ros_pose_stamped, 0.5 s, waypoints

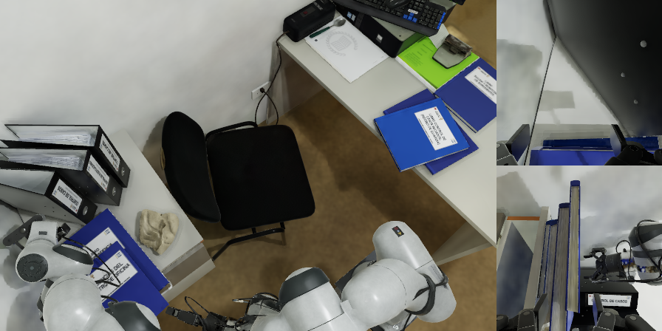R 326 264 49, 83 56 1, -1 0 100, 54. L 744 456 86, 53 5 -85, 10 -100 0, 89. Camera 137 105 1358, 31 -23 -92, -60 -80 0
right_pose: {position: {x: 0.3262, y: 0.2638, z: 0.0494}, orientation: {x: 0.328, y: 0.622, z: 0.628, w: 0.334}}
right_gripper: {position: 0.0537}
left_pose: {position: {x: 0.7442, y: 0.4560, z: 0.0862}, orientation: {x: -0.960, y: -0.046, z: -0.275, w: 0.014}}
left_gripper: {position: 0.0893}

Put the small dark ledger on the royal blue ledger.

right_pose: {position: {x: 0.3603, y: 0.2910, z: 0.0555}, orientation: {x: 0.320, y: 0.631, z: 0.628, w: 0.324}}
right_gripper: {position: 0.0539}
left_pose: {position: {x: 0.7443, y: 0.4555, z: 0.0862}, orientation: {x: -0.960, y: -0.045, z: -0.276, w: 0.014}}
